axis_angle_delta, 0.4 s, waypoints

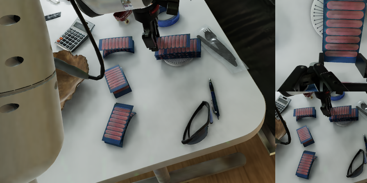R 621 19 63, 0 -1 -100, -100 -7 0, 56. Camera -17 -219 717, 54 31 -78, 18 -95 -25

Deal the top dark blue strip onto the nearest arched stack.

position: -11.2 3.0 1.1; rotation: -0.08 -0.06 0.99 25.8; gripper: 4.5
